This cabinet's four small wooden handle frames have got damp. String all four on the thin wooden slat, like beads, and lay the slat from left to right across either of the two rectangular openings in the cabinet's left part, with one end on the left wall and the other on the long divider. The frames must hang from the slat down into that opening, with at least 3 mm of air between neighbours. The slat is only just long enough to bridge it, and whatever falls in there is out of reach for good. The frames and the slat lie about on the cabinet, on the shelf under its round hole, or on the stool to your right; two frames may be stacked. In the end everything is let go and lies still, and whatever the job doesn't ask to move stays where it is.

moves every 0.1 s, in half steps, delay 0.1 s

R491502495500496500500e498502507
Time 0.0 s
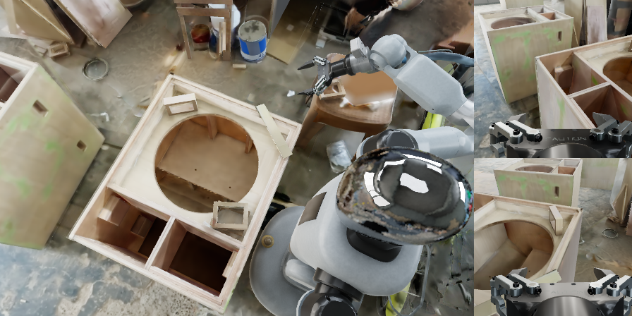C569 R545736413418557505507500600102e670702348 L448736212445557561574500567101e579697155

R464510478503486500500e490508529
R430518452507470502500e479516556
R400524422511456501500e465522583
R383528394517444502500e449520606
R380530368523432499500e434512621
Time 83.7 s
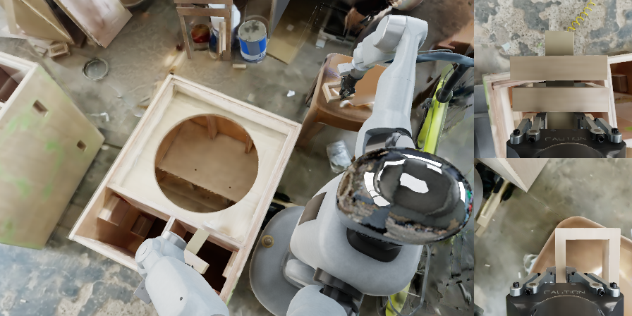C569 R613822451494600495479503598015e607670409 L456752260500600500415500552039e501610219

R432426442489492514490
R429426442487492516490
R428426443488492517490
R429426444488492517490
R426424444487492516490e503436475
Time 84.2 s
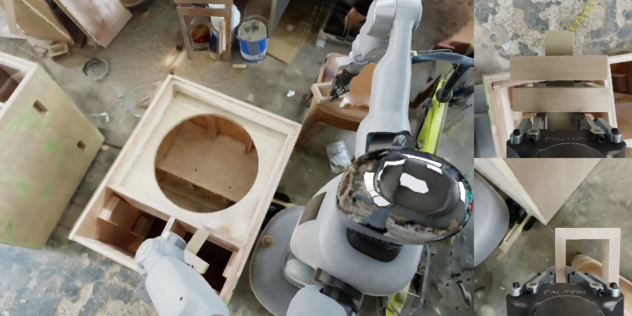C569 R597806438481597486471509595015e596655407 L456752260500600500415500552039e501610219

R426426447488492517490e516438472
R421424448490492519490
R423424447488490517490
R423424447488490517490e526450469
R426426447488492517490e542456466
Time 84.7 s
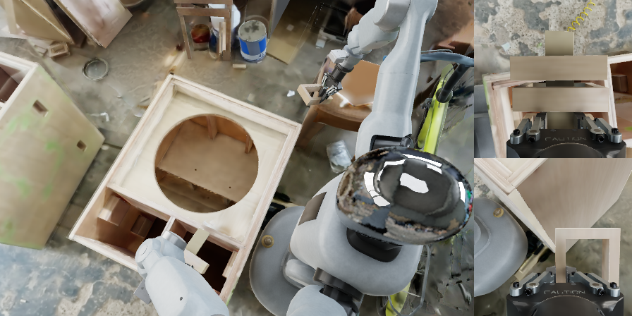C569 R578787425469591473462514591015e596641401 L456752260500600500415500552039e501610219

R421424448490492519490
R423422449490492519490
R425424445490492519490e539470468
R422428439490490519490e548478471
R419430435488490520490
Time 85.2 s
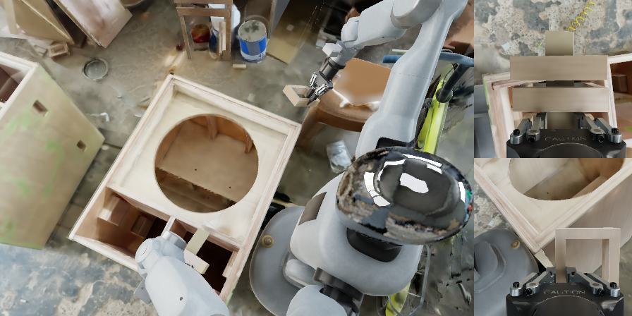C569 R560769411458582462454517587015e604632393 L456752260500600500415500552039e501610219

R432446442488492517490
R445460449491494515490
R451466450492494512490e536504491
R467474465496494508490e538508492
R465478464495496509490
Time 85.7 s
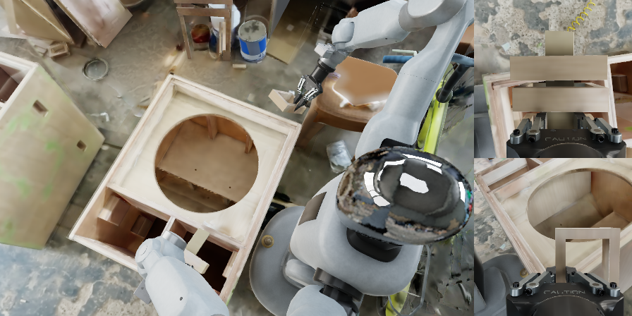C569 R544757397451572452446518582015e611630390 L456752260500600500415500552039e501610219

R459476453493494511490
R452474441490494513490
R468482461495496509490e521512501
R472488459495496509490e524518504
R461484449492494512490
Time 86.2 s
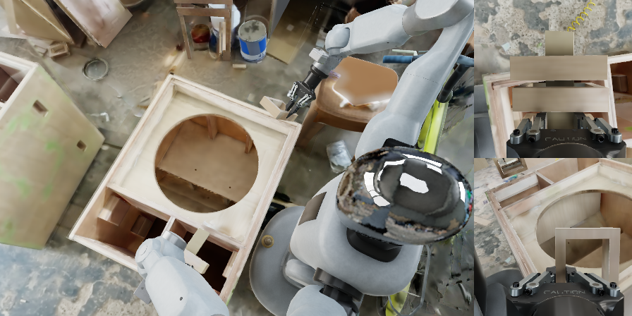C569 R537753387447566447442517579015e615632390 L456752260500600500415500552039e501610219

R457484434490492513490
R470488457495496509490
R473492455495496509490
R466494445493494511490
R460492429490492513490e518538519
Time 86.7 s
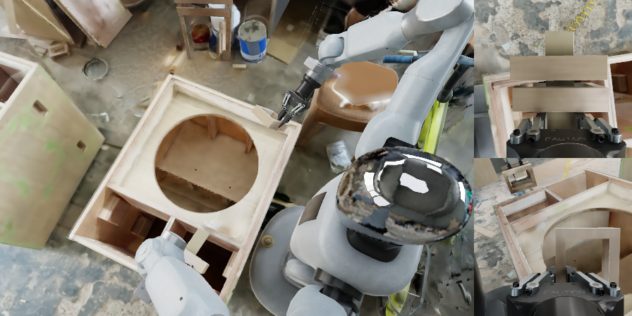C569 R528750375444558441437516576015e618636392 L456752260500600500415500552039e501610219

R475494453494496508490e517528512
R475496453494496508490
R469498446493494511490
R465500428492494512490
R479500452495496507490
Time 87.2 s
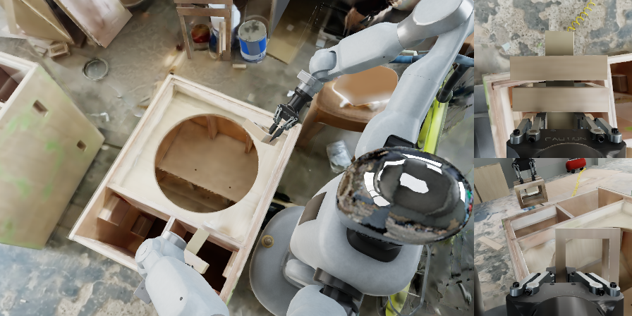C569 R520750362442549435432515572015e621645396 L456752260500600500415500552039e501610219

R481500451494496508490
R472502443493494511490
R468502426490492510490
R478498454494496508490
R478498454494496508490
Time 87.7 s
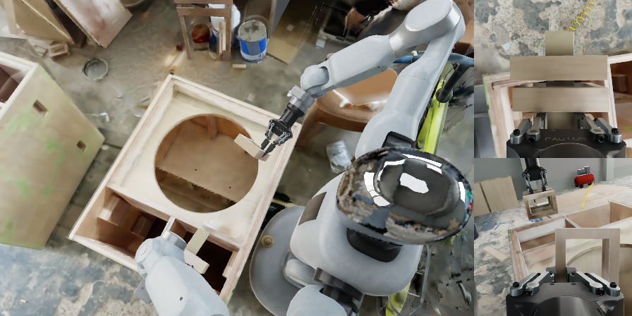C569 R514751347441540430428513568015e622659401 L456752260500600500415500552039e501610219

R472502443493496511490
R467498428490494513490
R479498452494496508490
R476496455494496508490
R470500444495494509490
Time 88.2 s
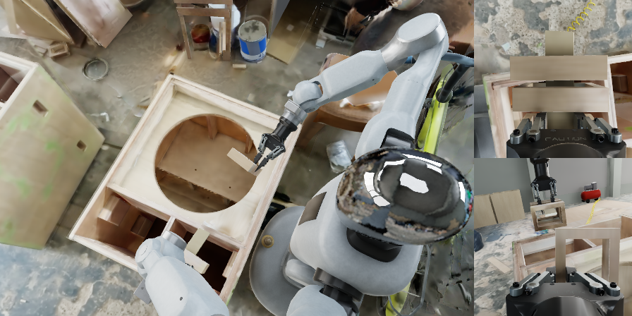C569 R508751335441532426425511565015e624676404 L456752260500600500415500552039e501610219

R466498433490496513490
R476494458492498509490
R475494456494496508490
R469500446495494509490
R464496434490494513490
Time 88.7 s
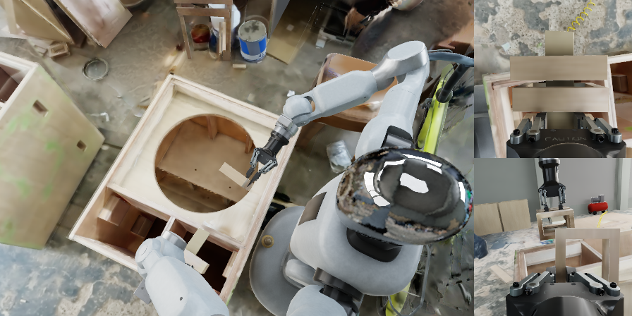C569 R501752322442524422421508561015e625701402 L456752260500600500415500552039e501610219

R477498459494498508490
R477500459494498508490
R470502447495496509490
R466500433490494510490
R477500459494496508490e477564472
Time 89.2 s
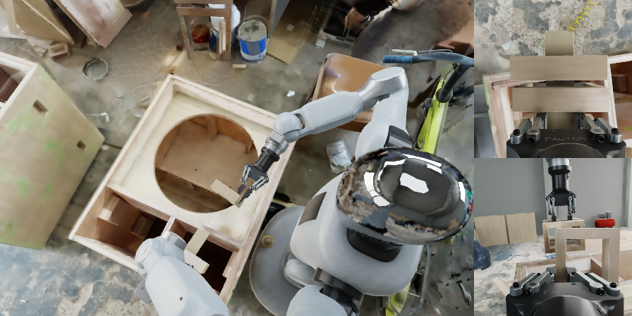C569 R494752308444514419418505557015e620723397 L456752260500600500415500552039e501610219

R478502461495496507490e476560471
R473504457495498509490
R474500452494496508490
R480502462495496507490
R484500474497498505490
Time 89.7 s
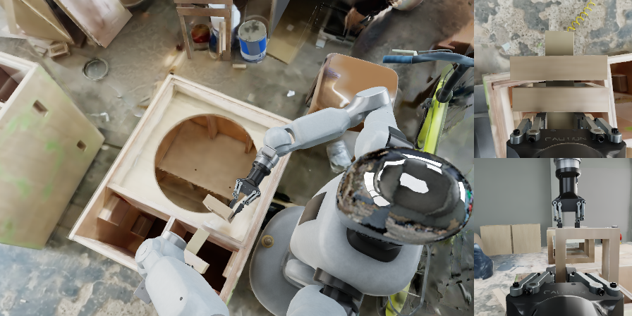C569 R488752296446506416416502554015e613738389 L456752260500600500415500552039e501610219

R488502479
R489500483497498503490
R490500485
R491502489498500504490
R494500489
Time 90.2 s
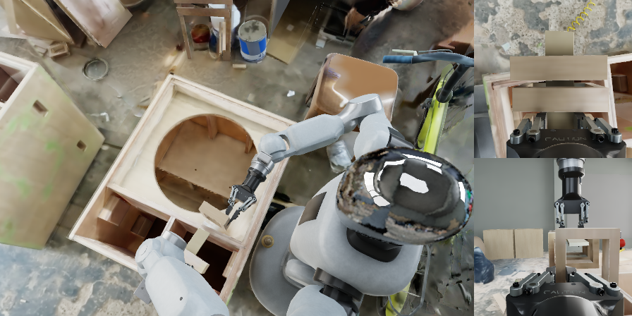C569 R485752291447502415415500553015e609744386 L456752260500600500415500552039e501610219

R494502489
R495502491498498501490
R494502492
R494500492
R498500494
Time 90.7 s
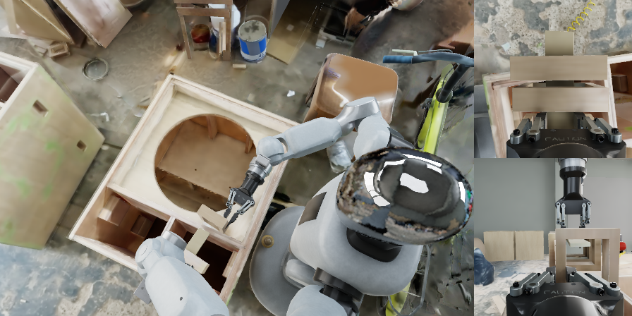C569 R484753289448501415415500552015e607746384 L456752260500600500415500552039e501610219

R499500498
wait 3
R489502483
R478504466
R472504456
R472506456
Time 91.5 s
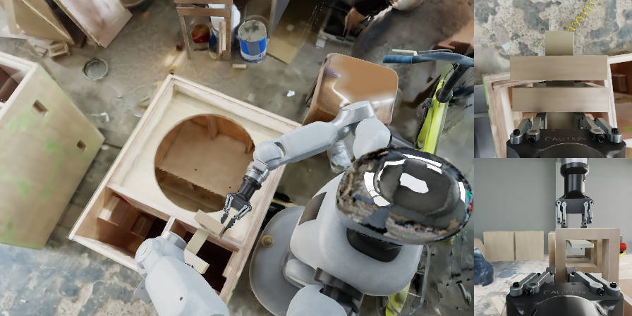C569 R481753284448501415415500552015e604749382 L456752260500600500415500552039e501610219

R472506456501500502490
R472506456
R474506459
R478506464
R483506473
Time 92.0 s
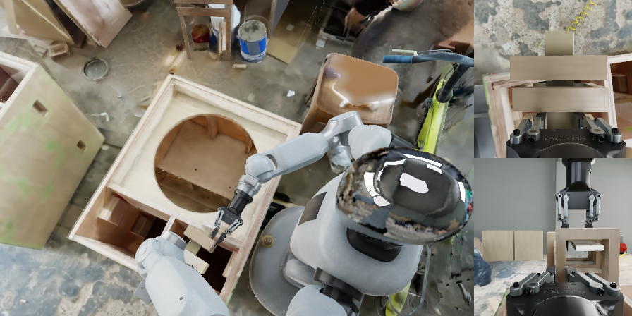C569 R474755273447501415415498552015e595756376 L456752260500600500415500552039e501610219

R486506480
R491508489
R496510495
R497506500500500500518
R499502498500500500518
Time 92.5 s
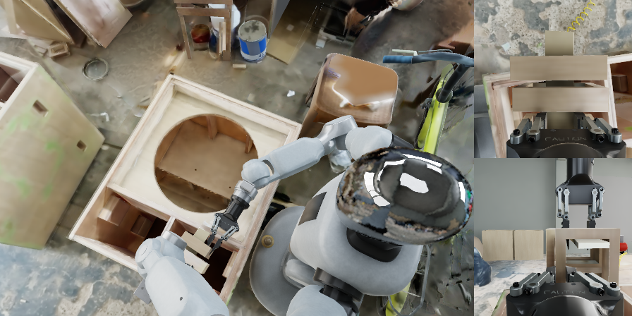C569 R472756269448501415415499552015e592758373 L456752260500600500415500552039e501610219

R500500500500500500515
R500502500500500500505
hold
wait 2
R512500518
R522500536
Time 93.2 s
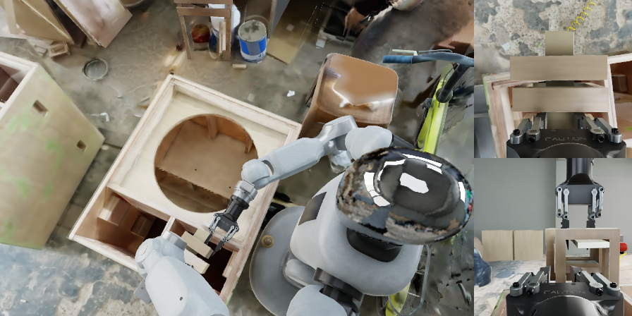C569 R472756270448501415415499552031e593757374 L456752260500600500415500552039e501610219

R530502550500502500510
R532500552500500500510
R531494547500500500507
R523486541e535482515
R521486529e529486510
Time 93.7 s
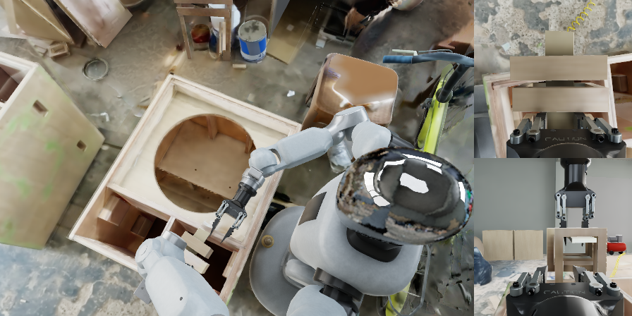C569 R479755282447501415415498553041e601751380 L456752260500600500415500552039e501610219

R511492514
R510476515
R514452520
R510464515
R505486503
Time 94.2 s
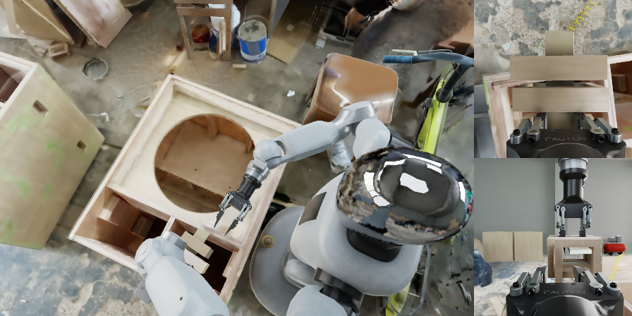C569 R482750286447500415415499553041e605749383 L456752260500600500415500552039e501610219

hold
hold
L491500502e494502505
L465500505497498500490e483508517
L429496514494494502490e465514536
L396494528494490505490e454522551
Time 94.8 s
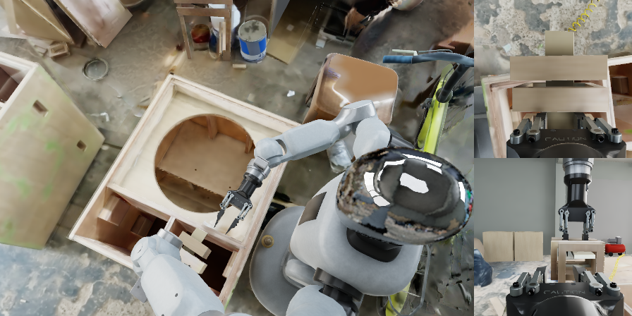C569 R482749286447501415415498553041e605748383 L450752261501600497414502551039e496612224

L378492540495490507490e445532563
L370494552495490507490e439542571
L370498565497490505490e437552575
L377502577498492504490e439560573
L391504581499492506490e444562571
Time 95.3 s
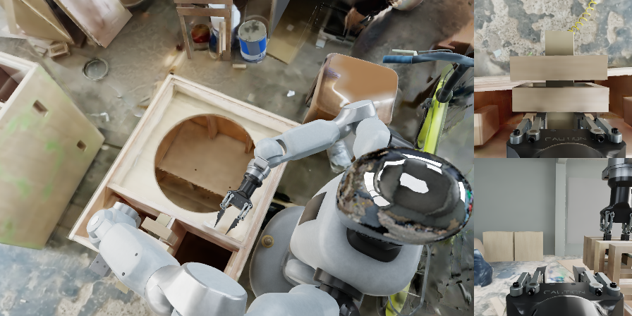C569 R482749286447501415415498553041e605748383 L425753272499600492410503544039e484621238

L408506583501492504490e455560562
L430508575504494502490e463556553
L448506560e473544537
L466500538e486526521
L483498517e495512509
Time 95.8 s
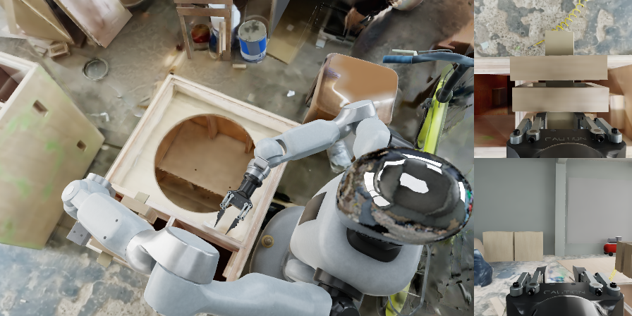C569 R482749286447501415415498553041e605748383 L407756290498600493408501540039e474634251

L493498504
hold
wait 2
L498512501
L497526503
L497538503
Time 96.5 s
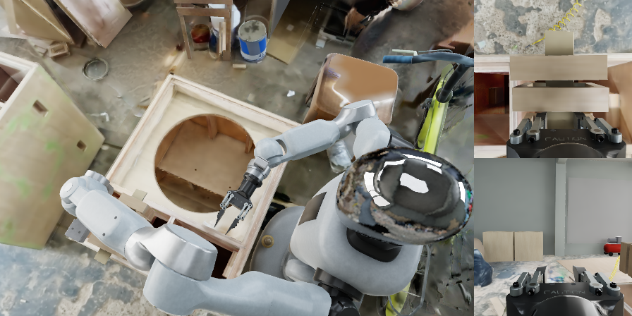C569 R482749286447501415415498553041e605748383 L406757290498600494408501540039e473636252

L498540504e474530477
L500542503e473532470
L501542504
L498542501
L498542501
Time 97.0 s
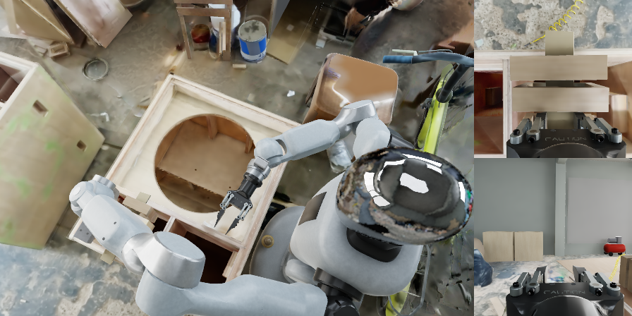C569 R482749286447501415415498553041e605748383 L406768291498600493408501540039e468643250

L499542498e479532484
L500540500e478534479
L498524501
L497520503
L494522502
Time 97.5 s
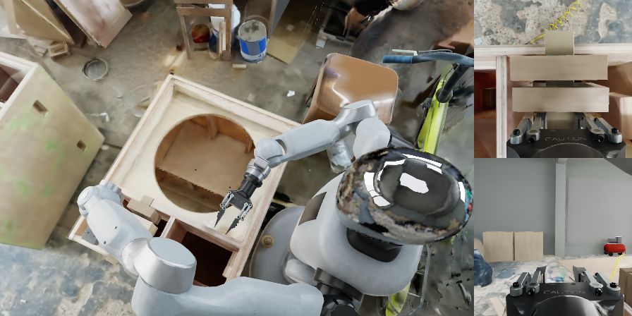C569 R482749286447501415415498553041e605748383 L406777291498600494408501540039e464650248

L500526500
L500514500e489518483
L497510503e489518480
L500512503
L500512500
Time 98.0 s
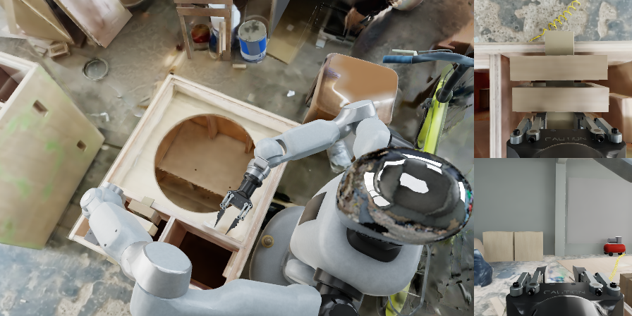C569 R482749286447501415415498553041e605748383 L406782291498600493408501540039e462654246

L497510500
L497510500
L497510500e493514488
L497508500e493516485
L498504501
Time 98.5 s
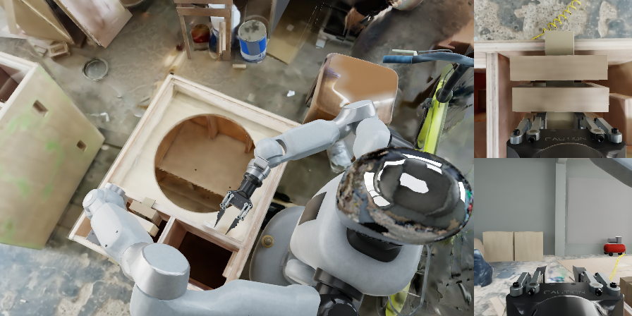C569 R482749286447501415415498553041e605748383 L406784290498600493408501540039e461656246

hold
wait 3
L500502500
L502504499
L499506498
L500506500
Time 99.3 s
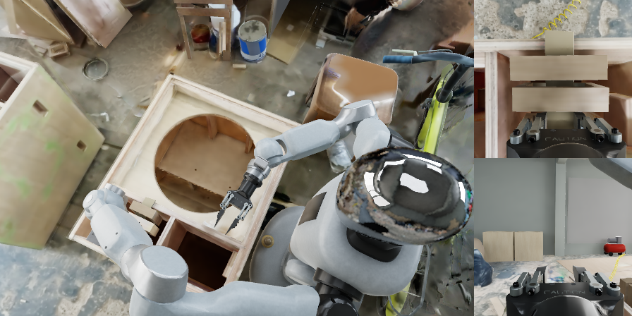C569 R482749286447501415415498553041e605748383 L406785290498600493408501540039e461657245

L500506500
L498504501
L500506500e496512488
L498506501e494512487
L501506502
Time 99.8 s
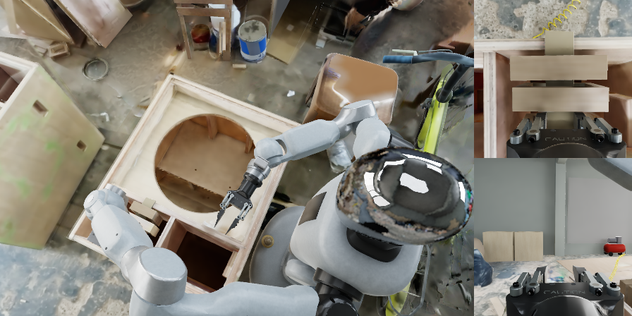C569 R482749286447501415415498553041e605748383 L406786290498600493408501540039e460659244

L501506502
L500500500
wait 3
L500502500500500500523
L500502500500500500523
L500500500500500500520
L500500500500500500507
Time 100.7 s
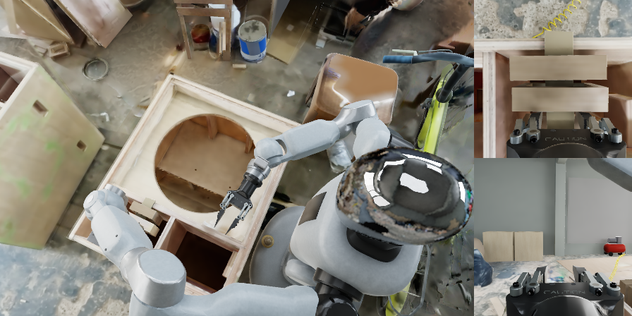C569 R482749286447501415415498553041e605748383 L406786291498600494408501540059e460659243

hold
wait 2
L501478502
L503454503
L501436504
L503432503
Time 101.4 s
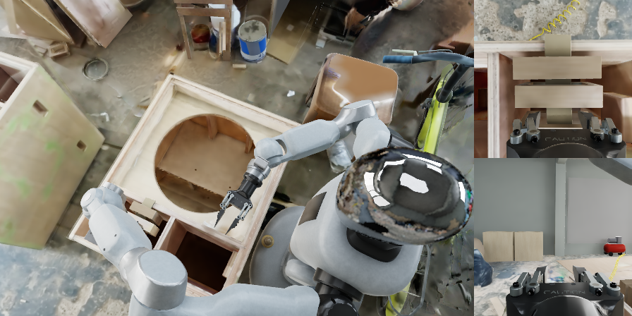C569 R482749286447501415415498553041e605748383 L406780291498600494408500540060e461655242

L514424499
L523418494
L528428493
L528442493
L519472495
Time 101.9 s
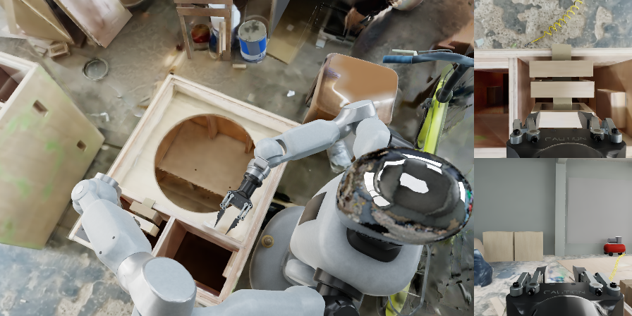C569 R482749286447501415415498553041e605748383 L410760291497600494408500540060e466643238

L507494496
L505504496
L503502497
L503502497
L503502497
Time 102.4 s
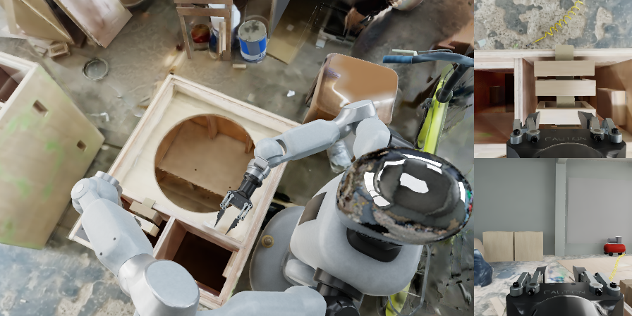C569 R482749286447501415415498553041e605748383 L411758291497600494408500540060e467641237

hold
hold
hold
hold
hold
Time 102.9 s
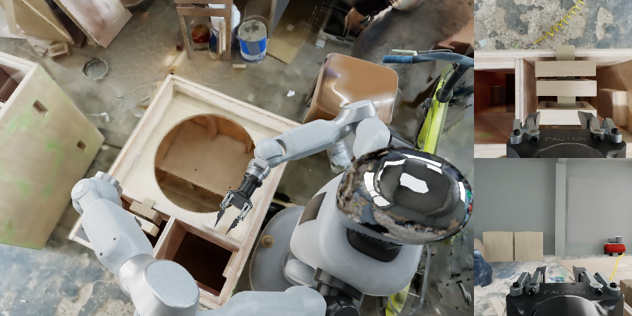C569 R482749286447501415415498553041e605748383 L411759290498600494408500540060e467641237

hold
hold
hold
hold
hold
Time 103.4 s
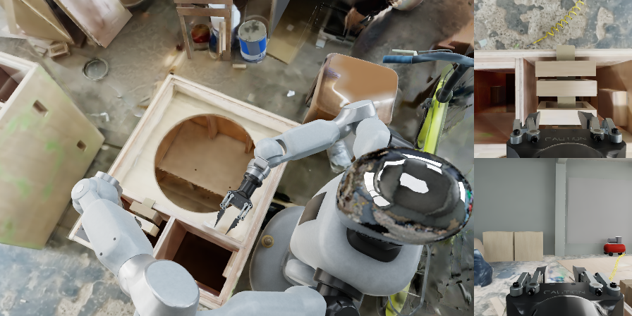C569 R482749286447501415415498553041e605748383 L411759290498600494408500540060e467641237

done
